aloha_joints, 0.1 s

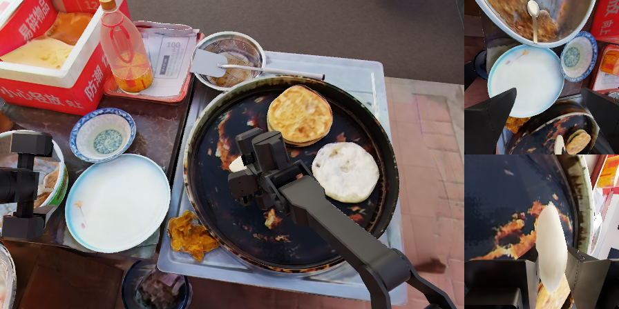R joints 19 106 69 -9 1 -90, 467 -88 89, 66 22 -71, 68 23 70, 19. L joints 14 105 106 -69 10 -67, 416 322 200, 39 -8 -92, 90 -18 40, 86. Camera 152 -3 753, 46 -6 -89, -13 -99 0
[0.245, 1.839, 1.844, -1.202, 0.173, -1.166, 1.00, 0.337, 1.852, 1.213, -0.153, 0.011, -1.563, 0.23]

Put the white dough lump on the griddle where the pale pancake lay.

[0.245, 1.839, 1.844, -1.202, 0.173, -1.166, 1.00, 0.330, 1.871, 1.192, -0.111, 0.006, -1.566, 0.20]
